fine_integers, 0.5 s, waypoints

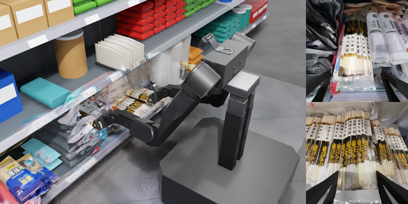R 647 -170 121, 75 0 -66, 0 -100 0, 68. L 722 242 154, 80 -2 -60, -2 -100 1, 96. Base. Camera -407 1289 1325, 48 -67 -56, -81 -58 0
64688,-16965,12053,28581,-37,12961,6753,72191,24158,15388,27967,-154,13988,9577,0,0,0

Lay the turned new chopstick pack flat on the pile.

64610,-16531,10429,28698,-25,12699,2630,74685,24476,13603,28093,-14,13860,9566,-11,1,3
